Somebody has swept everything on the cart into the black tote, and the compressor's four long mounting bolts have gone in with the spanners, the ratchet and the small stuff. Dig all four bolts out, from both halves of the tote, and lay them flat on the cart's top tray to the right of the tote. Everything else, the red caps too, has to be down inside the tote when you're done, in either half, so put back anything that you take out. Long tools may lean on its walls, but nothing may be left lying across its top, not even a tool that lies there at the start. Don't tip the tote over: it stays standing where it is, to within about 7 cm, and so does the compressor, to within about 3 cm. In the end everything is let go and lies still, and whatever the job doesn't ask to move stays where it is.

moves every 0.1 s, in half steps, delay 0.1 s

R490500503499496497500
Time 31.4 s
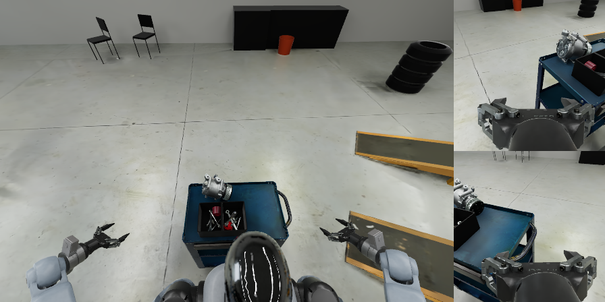C547 R623734342465559573591502542103e624702201 L370734336538559572589499454104e394706211

R480498507500490496500
R455498514498478488495e537446519
R441498519499468482495e551430534
R420500522496460479489
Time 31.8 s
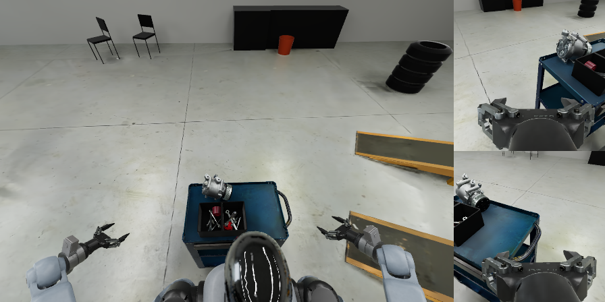C547 R617733344461562569586497551101e629698204 L370734336538559572589499454104e394706211

R413500523496456477491
R403500526499454476486
R404500524499454476490e561452589
R403502521499452476484e557452600
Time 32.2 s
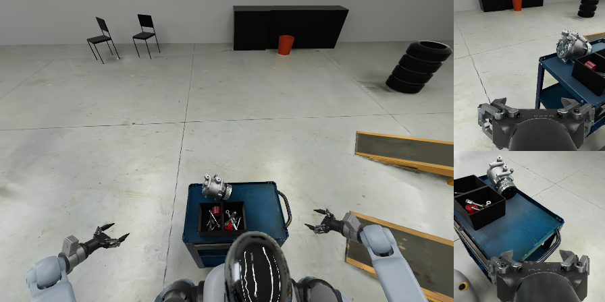C547 R600733350453570554565486575087e641689219 L370734336538559572589499454104e394706211

R406508520498452473489
R404510519500452474483
R400512518499452476488
R402516514499454476482
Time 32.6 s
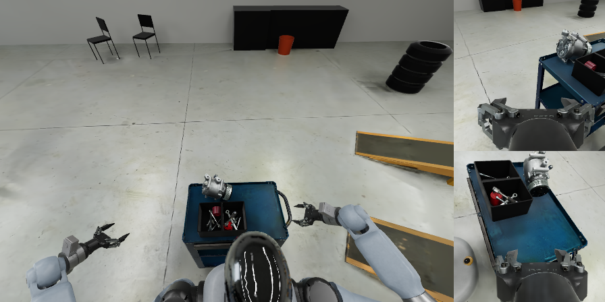C547 R580735354452579537533477592069e651682242 L370734336538559572589499454104e394706211

R403516515501454477488
R404520513502454475483
R406524514502454475488
R405526511501452477483
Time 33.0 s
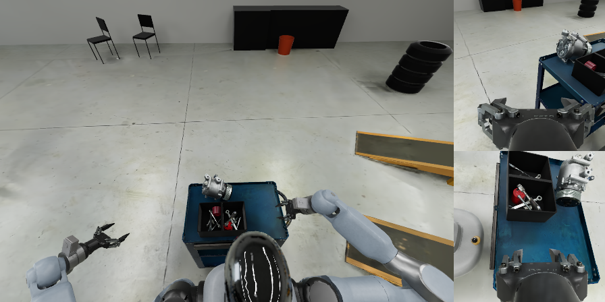C547 R560739357457588522496474596049e653679272 L370734336538559572589499454104e394706211

R407528512501452477489
R407532512503452475485
R407534512503454475490
R406536508503454475487
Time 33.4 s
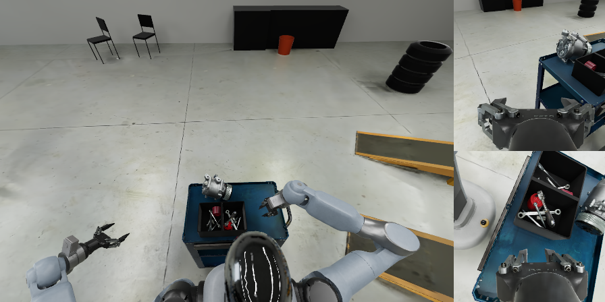C547 R541745359468594511459476588032e643675304 L370734336538559572589499454104e394706211

R408536508505452476492
R409538506505452476491e388454612
R413540506505454476495e379450598
R428534508506462481500
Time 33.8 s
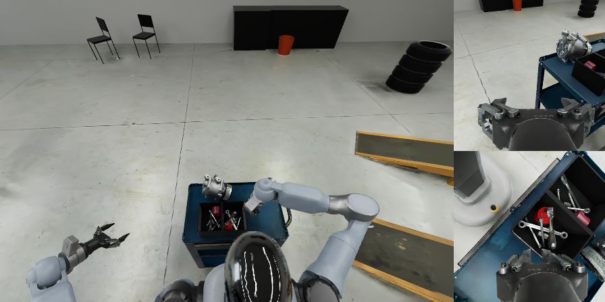C547 R521753359482598505428483567020e623670328 L370734336538559572589499454104e394706211

R441530507504470484500
R463520507504480491500
R475514503502486494500e456472519
R492508503501494496500e476474506
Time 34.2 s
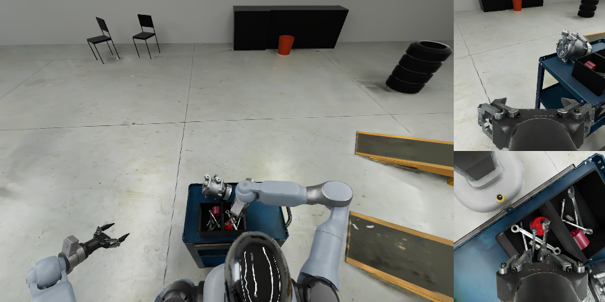C547 R510758359490599505415489551018e606666339 L370734336538559572589499454104e394706211

R499500504
R503498503
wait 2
R503510508496500499500
R504518512494500500500
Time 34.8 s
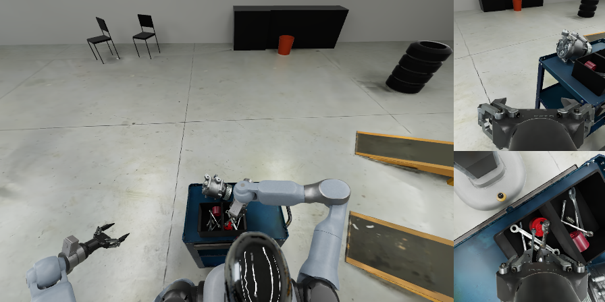C547 R510759360491599505414490549018e604663340 L370734336538559572589499454104e394706211

R505538519484498498500
R506552522475496497500e469516518
R506562524480498496500e465516518
R504562523484500498500
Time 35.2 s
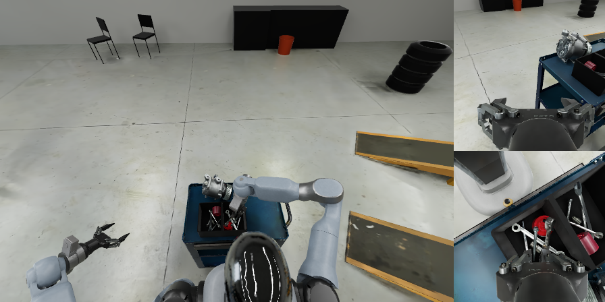C547 R511767363493599493412497548018e600666342 L370734336538559572589499454104e394706211

R500564506490500498500
R500564500
R497548492
R499532493
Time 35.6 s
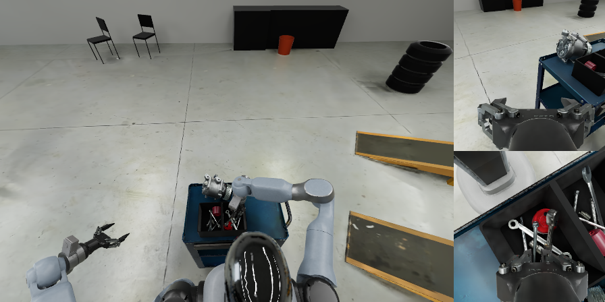C547 R511778364494599488412500548018e596671345 L370734336538559572589499454104e394706211

R498514499e493496501
R500506500e496492500
hold
hold
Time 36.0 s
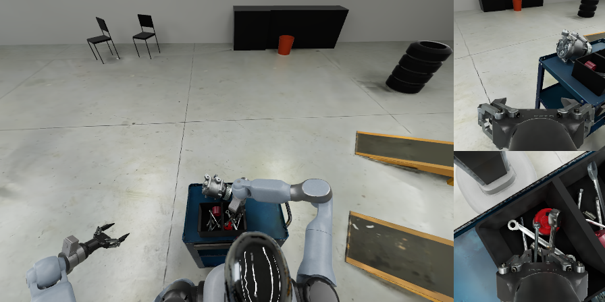C547 R511781364494599488412501548018e595672345 L370734336538559572589499454104e394706211

R498504499
R496508499
R497510497
R500512496
R501512498
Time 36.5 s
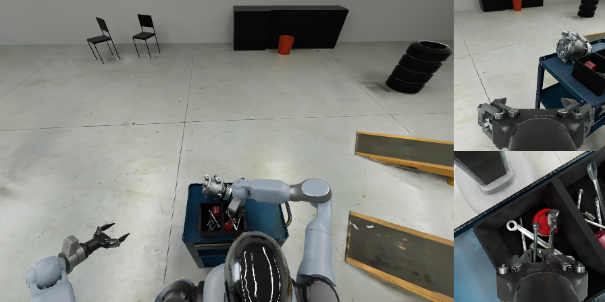C547 R510782364494599488412500548018e594673345 L370734336538559572589499454104e394706211

R501510498
R501508498
R501508498
R501506498500500500481
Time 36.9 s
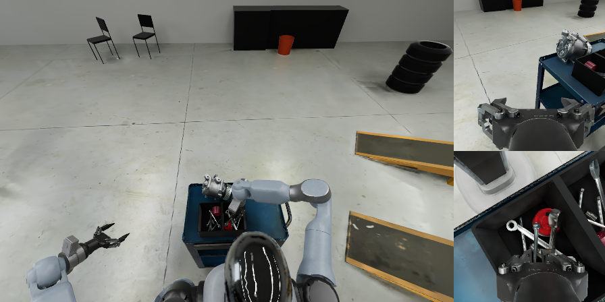C547 R510784364494599488412500548018e594673345 L370734336538559572589499454104e394706211

R501504498500500500481
R500504500500500500490
R501502498500500500494
R501502498500500500494
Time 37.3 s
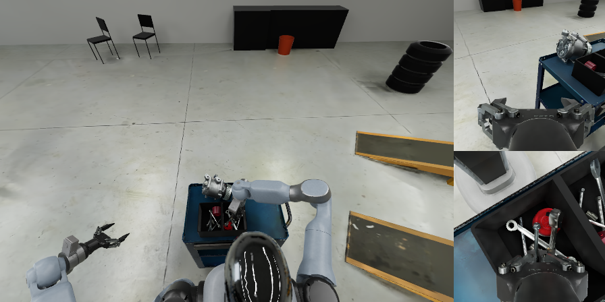C547 R510784364494599488412500548007e594673345 L370734336538559572589499454104e394706211

R501502498500500500494
R501492498
R503484499
R506462500
R507444503
R509416504
R513398501
